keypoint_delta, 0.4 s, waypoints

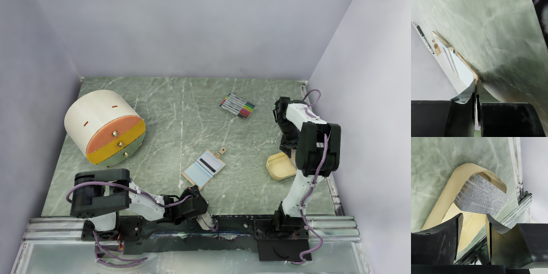R 400 886 464, 53 84 -14, 75 -53 -39, 36. L 1 937 330, 49 65 58, -45 76 -47, 0. Camera 948, 3 85 52, 100 -4 0

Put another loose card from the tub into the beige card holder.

R496500498503497498496502502 L504501504501502498501503499
